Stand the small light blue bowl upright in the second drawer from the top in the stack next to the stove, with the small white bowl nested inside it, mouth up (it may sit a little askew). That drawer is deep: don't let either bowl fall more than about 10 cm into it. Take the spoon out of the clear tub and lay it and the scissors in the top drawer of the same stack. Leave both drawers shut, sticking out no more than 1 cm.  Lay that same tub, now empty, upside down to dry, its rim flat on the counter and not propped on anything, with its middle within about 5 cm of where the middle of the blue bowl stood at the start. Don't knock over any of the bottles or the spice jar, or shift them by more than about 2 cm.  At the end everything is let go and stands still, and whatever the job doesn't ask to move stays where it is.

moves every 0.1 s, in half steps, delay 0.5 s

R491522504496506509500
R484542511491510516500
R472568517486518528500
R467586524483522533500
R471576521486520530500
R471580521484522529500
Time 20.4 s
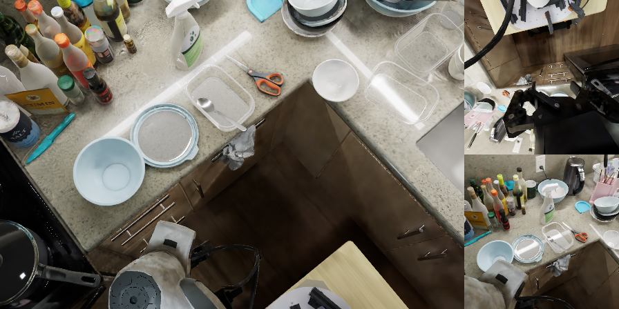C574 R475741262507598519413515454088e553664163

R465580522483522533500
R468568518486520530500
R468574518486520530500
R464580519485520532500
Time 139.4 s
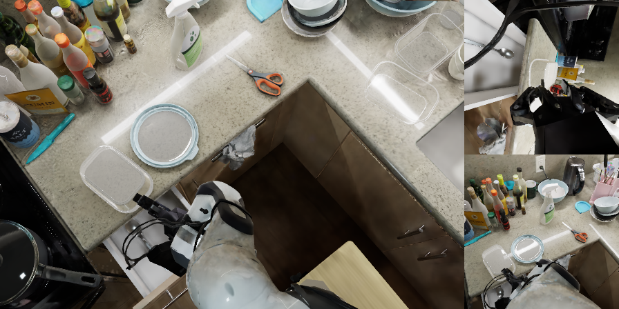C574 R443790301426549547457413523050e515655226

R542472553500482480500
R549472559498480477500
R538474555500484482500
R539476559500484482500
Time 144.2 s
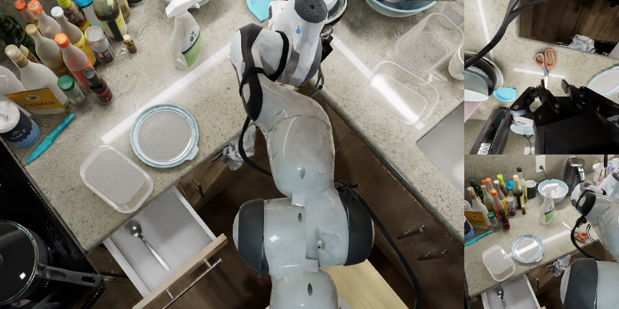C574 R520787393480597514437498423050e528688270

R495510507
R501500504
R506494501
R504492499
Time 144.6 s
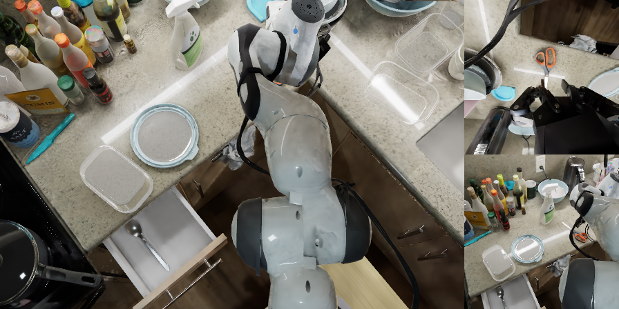C574 R519789394480597514439499421050e527689271

R501494496
R497496493
R498498491
R498498491
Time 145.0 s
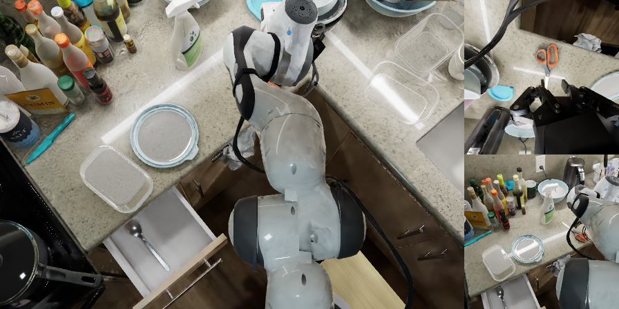C574 R518792396481597514440500420050e526692273

R498498491
R498498491
R498498491
R493520496500502502500
R490542500500504502500
R487562505500506502500
R485576515502508500500
R488562520502506500500
R487560524502508498500
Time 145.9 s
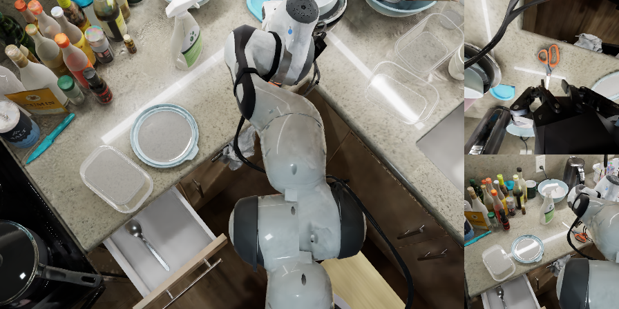C574 R518791397481597515440501420050e526692273

R486552528504508499500
R485546532504508499500
R485538532504508499500
R487534532504506499500
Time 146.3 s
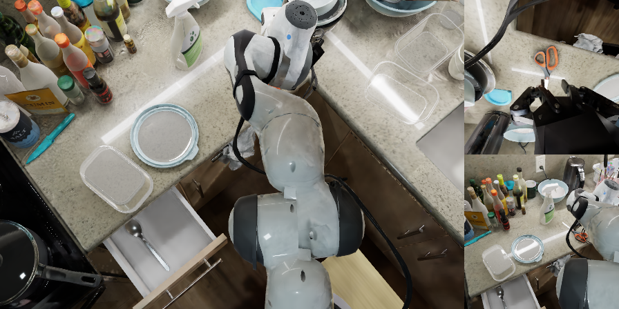C574 R517798395480597513439498421050e526694274

R490532531506506499500
R490530531506506499500
R490530529504506499500
R490528529505506497500
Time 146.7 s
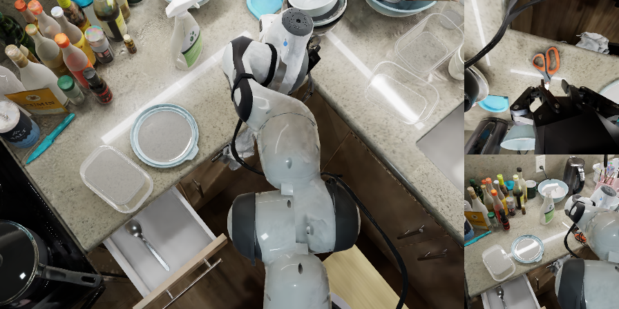C574 R516805395480597512438497421050e525698276

R488528528505506497500
R489526526505508497500
R491522525505506497500
R493516525505506497500
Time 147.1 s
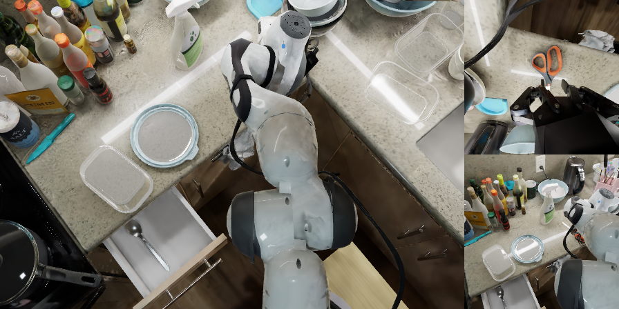C574 R516809396480597513438498422050e525701277

R495512524504506499500
R497510524504506499500
R498508522505506497500
R498510522505504497500
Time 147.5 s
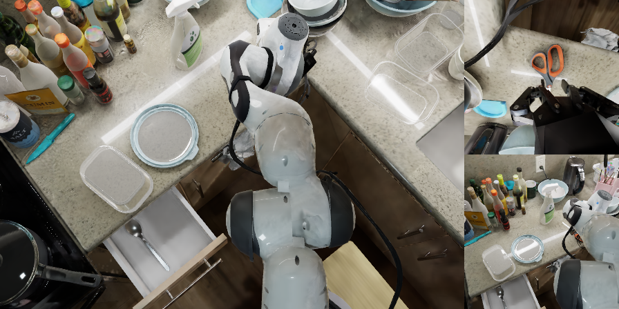C574 R515811397480597513437498422050e525703278

R498510518
R497508514
R498506508
hold
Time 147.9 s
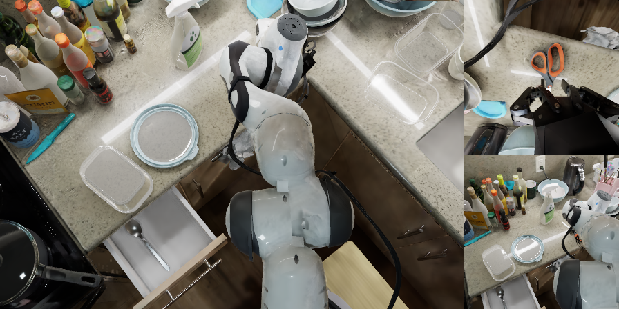C574 R514812397480597513437498423050e525704278

hold
R502496498
R501496496
R501498496
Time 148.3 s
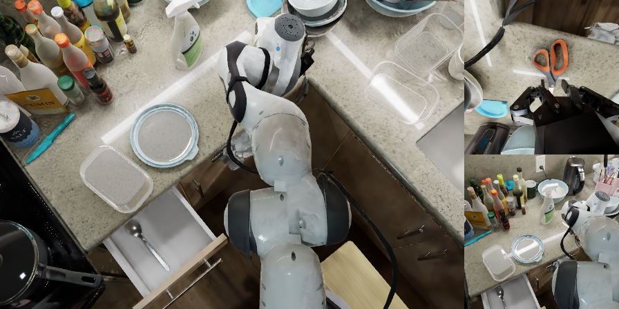C574 R514813399481597515435500424050e524706279

R499498496
R499498496
R499498496
R499498496
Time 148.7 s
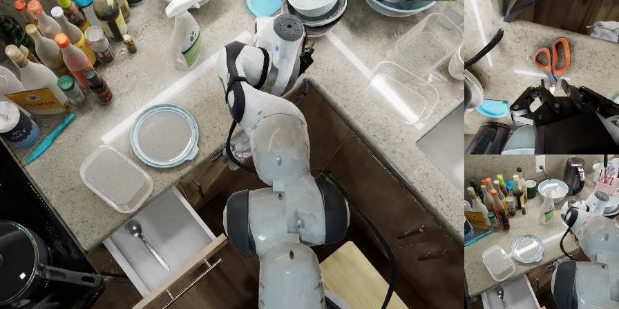C574 R514813400482597516435500424050e523706279

R499498496
R499498496500500502460
R499498496500500502460
R499498496500500500460
R501498494498500500464
R501498494498500500474
R501498494498500500477
R501498494498500500477
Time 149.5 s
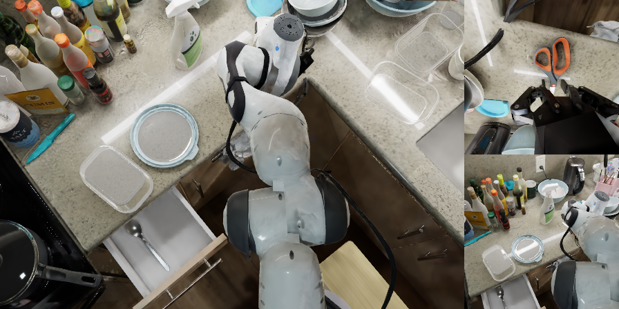C574 R514813400482597516435500424041e523706279

R501498494498500500477
R501498494
R501498496
R501498496
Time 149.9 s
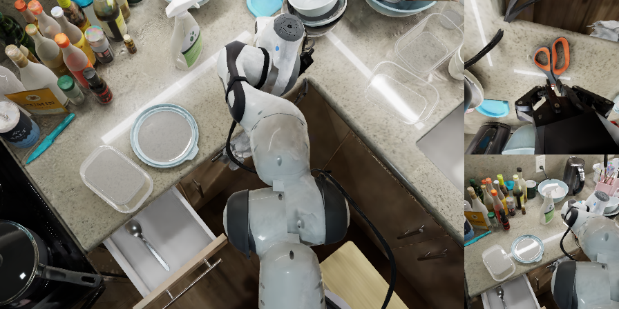C574 R514813400482597516435500424023e523706279

hold
R502468492
R503438486
R505400476
R505372466
R484374438496502497490
R463388411495502497490
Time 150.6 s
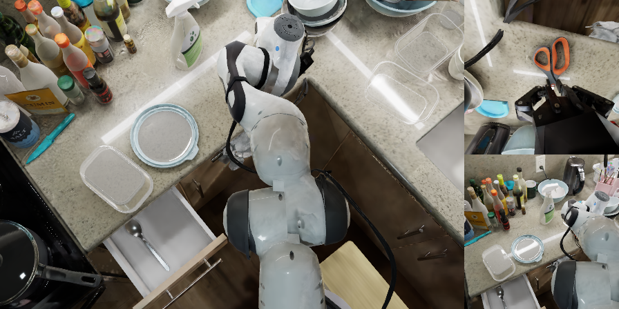C574 R514813400481597515435500424023e523705279

R445430397491504496490e478390428
R438464394491504494490e477410432
R443488399491504494490
R460500427495504495490
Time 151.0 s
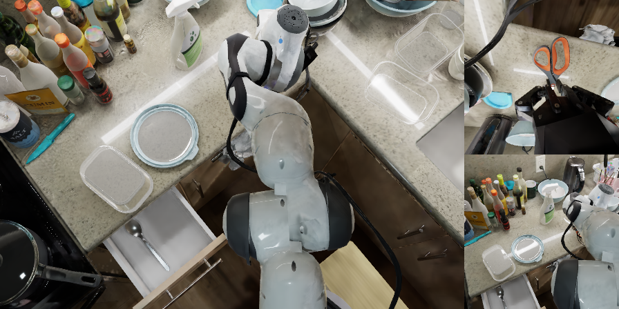C574 R515800398481597516435500424023e523697275

R462500437497504493490
R461498441499504494490
R453494438500504492490
R462492454503504495490
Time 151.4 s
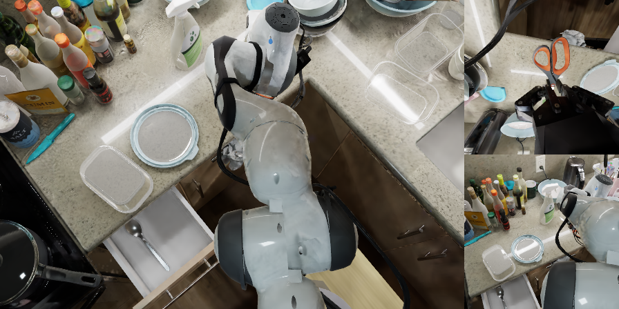C574 R507788385482598511434496425023e520683266

R458488453503504495490
R459488451501504494490
R454488444502504492490
R463490460504504493490
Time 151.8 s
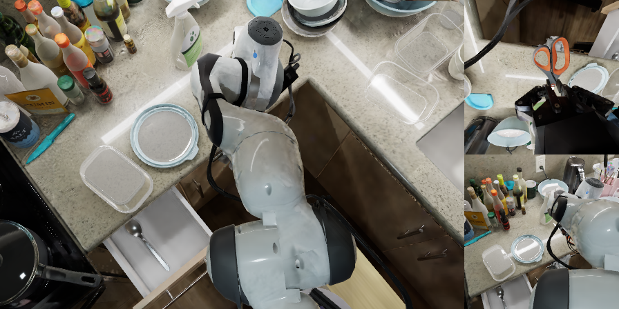C574 R500789373484598505433493426023e518676260

R460490457503504495490
R458490455503504495490
R453490448501504494490
R462488464503504495490
